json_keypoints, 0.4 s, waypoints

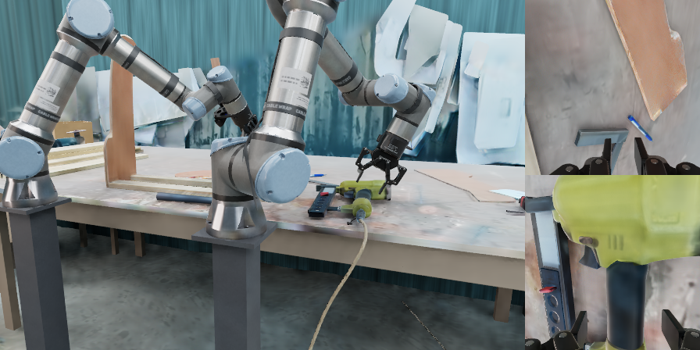R 345 -635 67, -13 42 -90, 8 -90 -43, 71. L 518 -202 165, 59 -21 -78, 80 3 60, 24. Camera -825 -745 328, 91 35 -20, 36 -93 0
{"right": {"points": [360.5, -685.1, 175.1, 341.3, -593.7, 87.1, 348.6, -675.4, 47.7]}, "left": {"points": [446.4, -176.9, 257.7, 535.4, -201.4, 177.9, 500.0, -202.8, 151.1]}}

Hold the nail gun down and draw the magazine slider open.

{"right": {"points": [355.9, -669.0, 141.7, 336.7, -577.2, 54.0, 344.0, -659.4, 14.2]}, "left": {"points": [395.6, -255.0, 273.4, 443.1, -314.5, 180.1, 430.1, -304.1, 169.0]}}
